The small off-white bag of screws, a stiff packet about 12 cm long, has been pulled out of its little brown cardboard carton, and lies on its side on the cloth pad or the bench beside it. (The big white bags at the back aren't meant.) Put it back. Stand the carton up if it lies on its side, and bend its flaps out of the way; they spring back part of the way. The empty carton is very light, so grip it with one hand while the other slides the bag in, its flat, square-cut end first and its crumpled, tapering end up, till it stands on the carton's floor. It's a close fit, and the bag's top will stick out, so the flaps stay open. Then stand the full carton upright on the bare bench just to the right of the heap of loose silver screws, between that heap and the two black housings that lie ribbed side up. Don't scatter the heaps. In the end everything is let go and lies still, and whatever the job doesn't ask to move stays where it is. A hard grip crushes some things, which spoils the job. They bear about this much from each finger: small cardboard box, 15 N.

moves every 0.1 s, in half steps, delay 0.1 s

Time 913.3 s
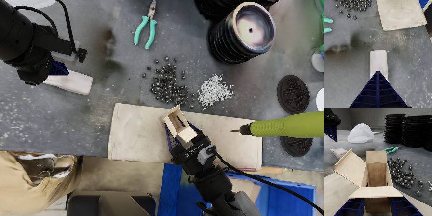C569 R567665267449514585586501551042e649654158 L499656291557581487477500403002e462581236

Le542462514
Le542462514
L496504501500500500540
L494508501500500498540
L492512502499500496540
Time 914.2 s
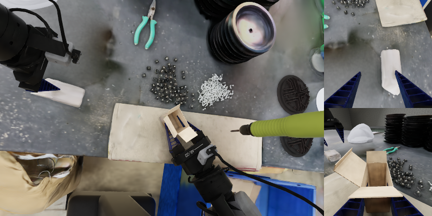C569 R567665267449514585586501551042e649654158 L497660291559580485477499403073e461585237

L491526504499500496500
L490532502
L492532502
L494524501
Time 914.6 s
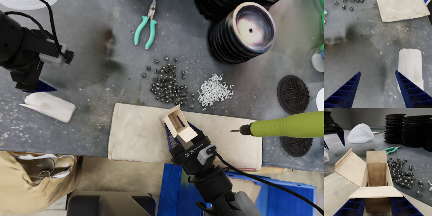C569 R567665267449514585586501551042e649654158 L495665291560578485477499403074e462591238

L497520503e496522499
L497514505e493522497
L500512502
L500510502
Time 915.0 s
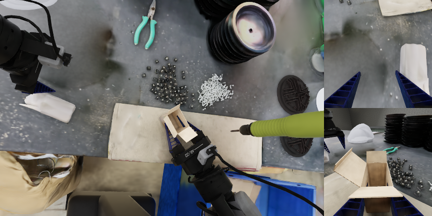C569 R567665267449514585586501551042e649654158 L494669291560578485477499403074e462595239

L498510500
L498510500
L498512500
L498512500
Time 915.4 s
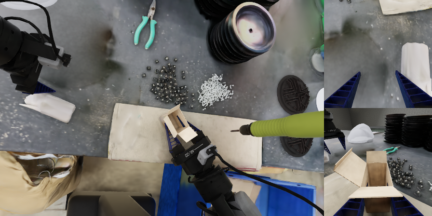C569 R567665267449514585586501551042e649654158 L494670291561578485477499403074e462596239

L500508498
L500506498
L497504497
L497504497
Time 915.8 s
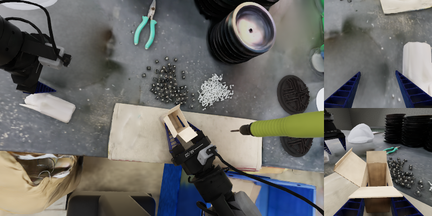C569 R567665267449514585586501551042e649654158 L494671292561578485477500403074e462597239

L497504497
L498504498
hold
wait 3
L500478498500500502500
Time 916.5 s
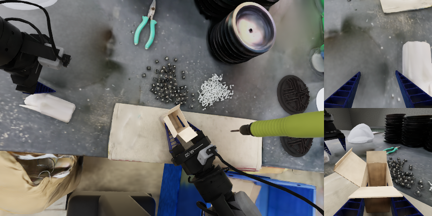C569 R567665267449514585586501551042e649654158 L494671292561578485477499403074e462597239

L498454500501502504500
L492440491503504503500
L489440478504506501500
L476462456502508500500
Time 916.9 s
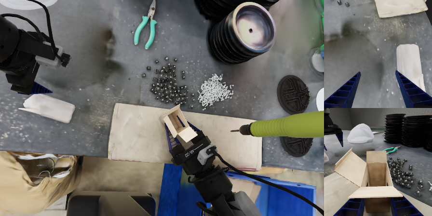C569 R567665267449514585586501551042e649654158 L492664289558580484475498403074e459592236

L474482446502512498500
L481494459502508498500
L482502465501506496500
L480508465501508496500
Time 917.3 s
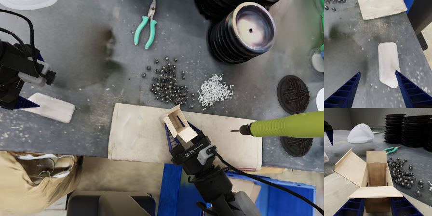C569 R567665267449514585586501551042e649654158 L487661279558579480468499405074e452587230

L484506475
L496514493499502496500
L498522502
L499524504
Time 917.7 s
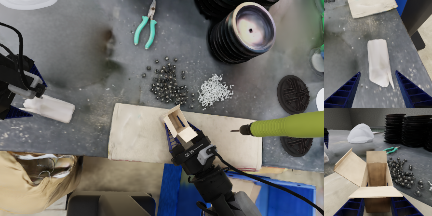C569 R567665267449514585586501551042e649654158 L484665274558578477465499406074e450588227

L499516506501498496500
L502510508
L501508506
L504506507
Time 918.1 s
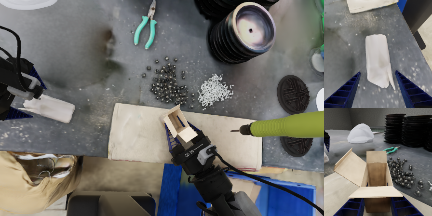C569 R567665267449514585586501551042e649654158 L483669274559577477465499406074e451591229

L504506507
L504506507
L504504507
L504504507
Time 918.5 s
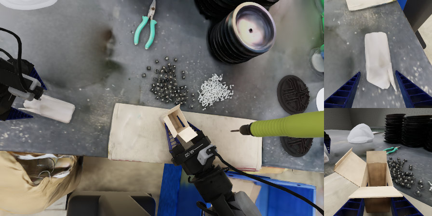C569 R567665267449514585586501551042e649654158 L483671274560577477465499406074e451592229

L504502507
L503498505
L503496505
L503494505
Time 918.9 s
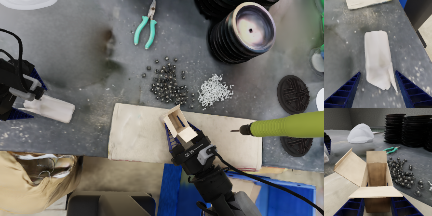C569 R567665267449514585586501551042e649654158 L483672274560577477465499406074e451592230

L503494505
L503494505
L503496505
L501496506
L501498504
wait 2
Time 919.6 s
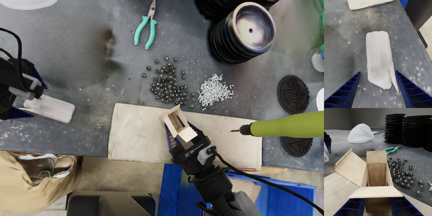C569 R567665267449514585586501551042e649654158 L483672275560577478466500406074e451592229

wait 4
L499500496500494500460
L500500490500490500460
L498500490498494498460
L499500494498498498460
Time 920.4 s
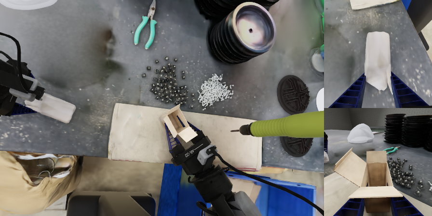C569 R567665267449514585586501551042e649654158 L484671274561577480470500405046e449591227

L498502498500500500460
L497502497500500500460
L497488497500500500460
L495476497
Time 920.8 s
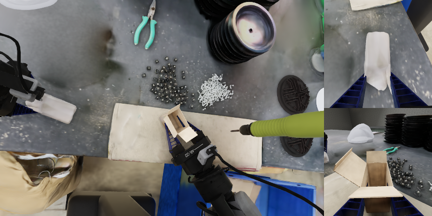C569 R567665267449514585586501551042e649654158 L484671274562576480470499405045e449590227

L504448499505496513490
L510430498507494525490
L529412494511494530490
L539410490511492534490
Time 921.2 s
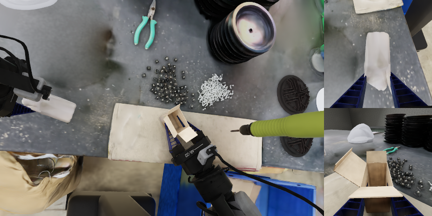C569 R567665267449514585586501551042e649654158 L484661274552584485475498403044e446582221

L531442493510498518490
L514480497505502503490
L496502499
hold
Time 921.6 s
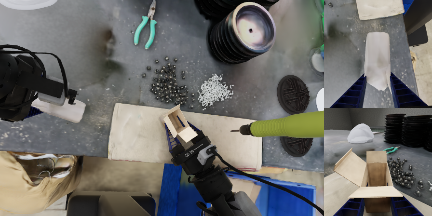C569 R567665267449514585586501551042e649654158 L489651272542590490478500403044e445576216

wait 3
L501502504502504502490e500500502
L509504514511512506490e505496505
L523504530523524511490e510490510
L537500541534536517490e515486513
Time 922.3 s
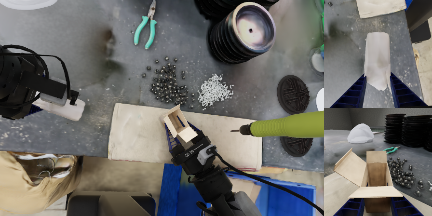C569 R567665267449514585586501551042e649654158 L489652275538592493472504404044e446575217

L553494554543548519490e520482516
L573482562552560522490e525476519
L594468566560568522490e528470516
L619450558566576521490e530464514
